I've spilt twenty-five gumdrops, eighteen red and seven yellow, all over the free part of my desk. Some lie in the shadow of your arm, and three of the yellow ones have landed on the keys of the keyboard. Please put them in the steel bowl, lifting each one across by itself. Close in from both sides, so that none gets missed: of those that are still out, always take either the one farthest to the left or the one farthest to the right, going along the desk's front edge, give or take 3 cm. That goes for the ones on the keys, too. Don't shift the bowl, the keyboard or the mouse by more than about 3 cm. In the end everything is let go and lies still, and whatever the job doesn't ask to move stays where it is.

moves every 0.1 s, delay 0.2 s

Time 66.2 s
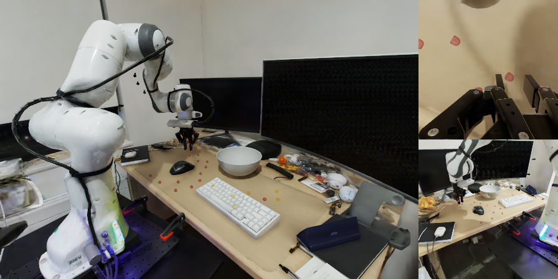C520 R464618528500600497406501535031e438487435

R499508507
R499506505
R500504503
hold
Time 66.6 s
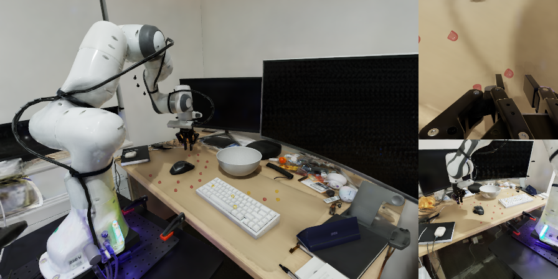C520 R464621530500600500406501534031e438488436

hold
R501498499
R500498499
R499499499
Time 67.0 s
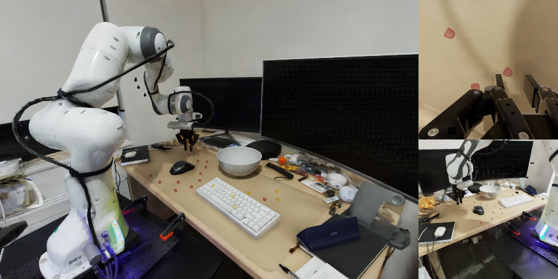C520 R465621531500600500406500535031e439489436

R499499499
R499499498
R500499498
R500499498
R500499498
R500503499
R501508500
R501515501
R501522501
R501525502
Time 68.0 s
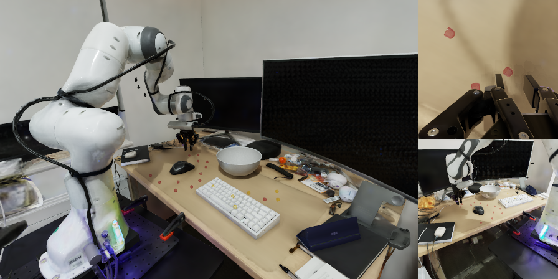C520 R464622531500600500406500535031e439490437

R502524503
R502519502
R502513502
R503508502
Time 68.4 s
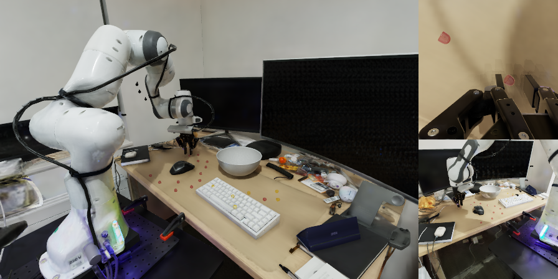C520 R464628530499600500406500534031e440492438

R503505502
R503503502
R503503502
R503503502
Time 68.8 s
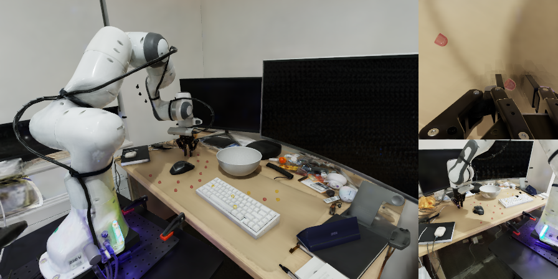C520 R464629530499600500406500534031e440493439

R503503502
R503503502
R503503502
R502502501500500500468
R501501501500500500468
R500500501500500500473
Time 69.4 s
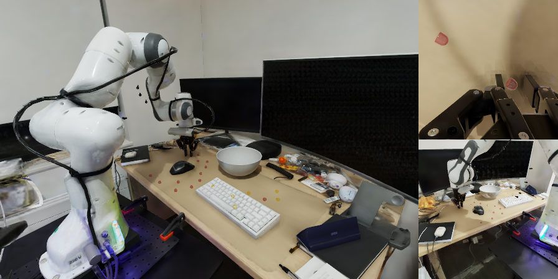C520 R464629530500600500406500535027e440493439

R500500501500500500482
R500500500500500500491
R499500500500500500492
R499500500500500500492
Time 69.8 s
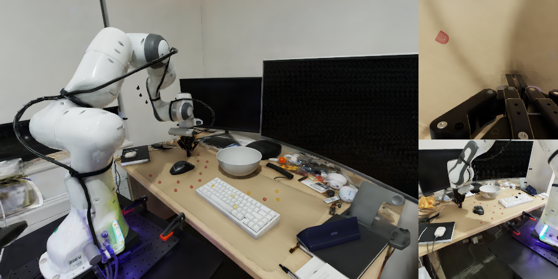C520 R465629531500600500406500535008e440493439

hold
R500492499
R501484498
R510467491
R518451483
R532436468
R541428453
R550430440498498502492
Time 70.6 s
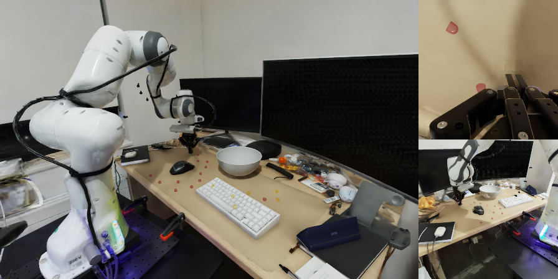C520 R470621532502600502407501536008e441489435

R552436432498498503492
R553448429498498503492
R553458428498498504492
R553472428498498504492
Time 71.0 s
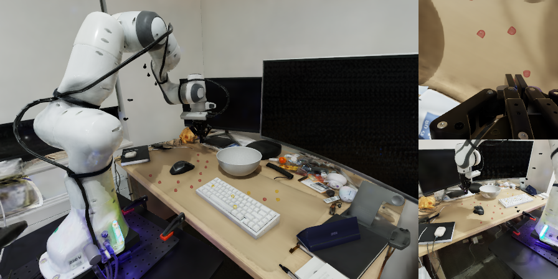C520 R490602518503600502407502536008e443480424

R554483429499498504492
R553505433499498504492
R550522437499498504492
R539542450500498504492
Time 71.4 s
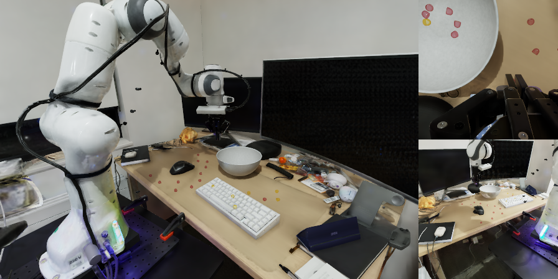C520 R512597499503600500407503537008e447476416

R530556464501497503492
R518561479502497502492
R509559488502497502492
R503546495502498502492
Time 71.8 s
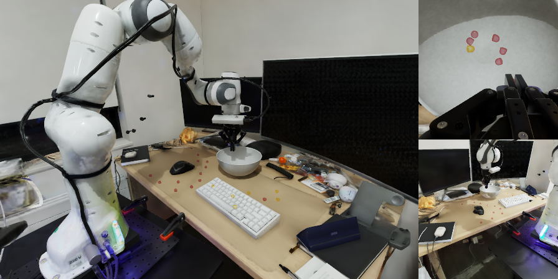C520 R525612485502600498407502536008e455480416

R500532498502498502492
R500516500502499502492
R501504502502499502492
R501498502502499502492
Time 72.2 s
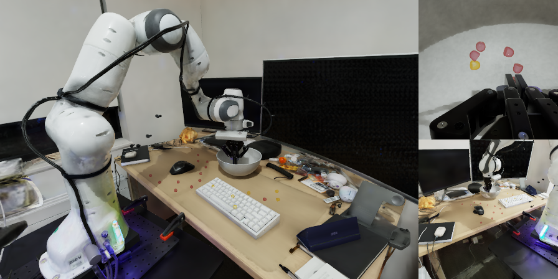C520 R525623483501600498407502536008e459484419

R501497502502498502492
R499498501502498502492
R499498500502499502492
R499499499
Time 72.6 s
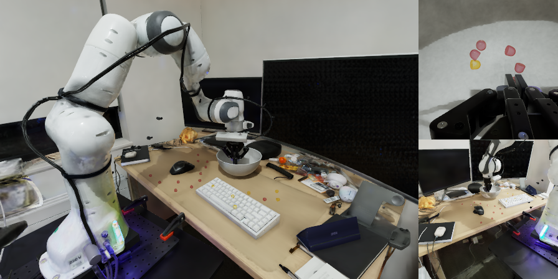C520 R526623484501600499406501535008e459485419

R498499500
R498499500
R497499501
R497499501
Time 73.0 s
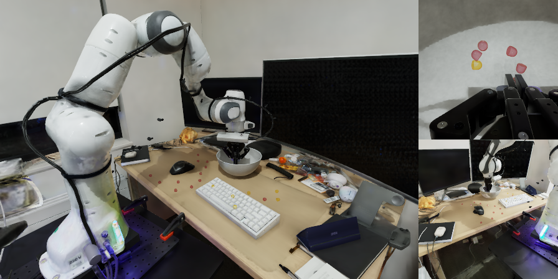C520 R526623483500600500406500535008e459485419

R498499500
R498499500
R499499499
hold
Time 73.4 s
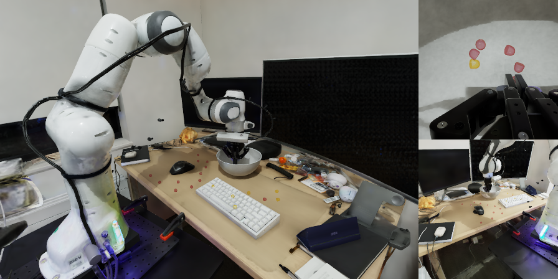C520 R526623484500600500406500535008e460485419

R499498499500500500523
R499498499500500500523
R501491495500500500522
R503485492500500500512
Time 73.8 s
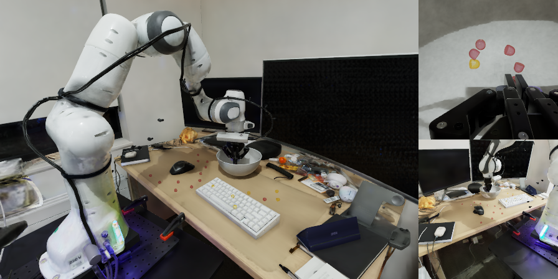C520 R526623484500600500406499535019e460485418

R508469482
R510456471
R515444455
R519437443
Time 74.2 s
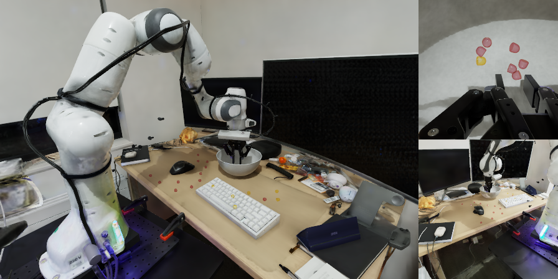C520 R529617482501600501406500535031e458482415

R524443430
R527452422
R529473417
R531491415
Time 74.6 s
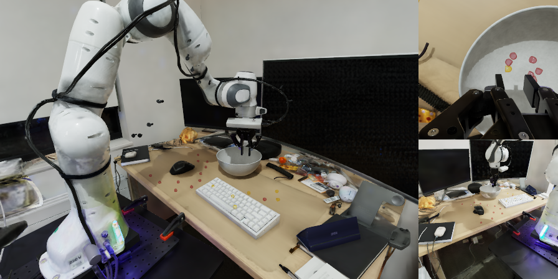C520 R540598462501600501406500535031e456474404

R531514419
R531530423
R528544435
R529554446
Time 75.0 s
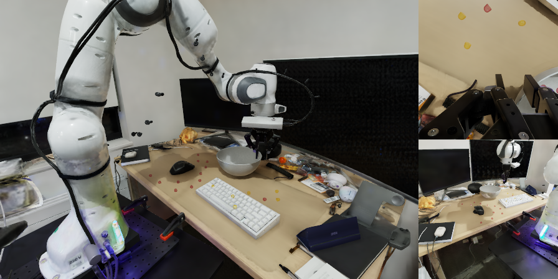C520 R549598439499600501406499535031e457472397

R524556461
R521554472
R517543484
R516533491
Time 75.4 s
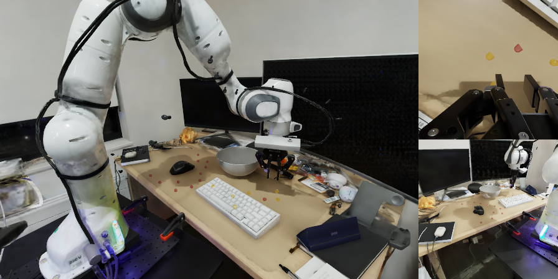C520 R555612424498600501406498535031e464476395

R514520497
R513511500
R512506501
R511504501
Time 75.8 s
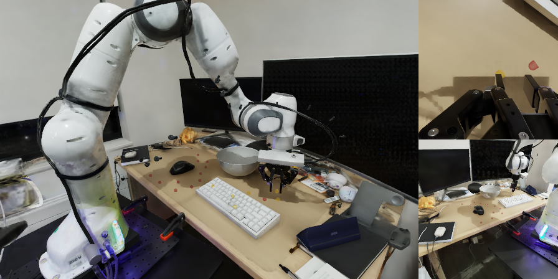C520 R556620421498600501406498535031e469480396

R510504501
R509504500
R508505500
R506504499
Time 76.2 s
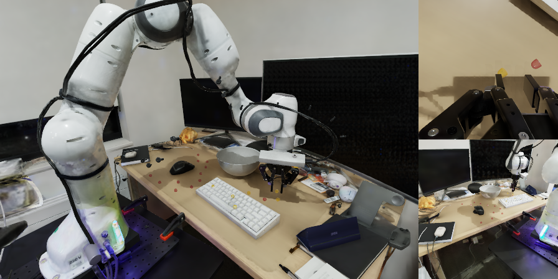C520 R557620422499600501406499535031e469481396

R503503499
hold
hold
R499498501
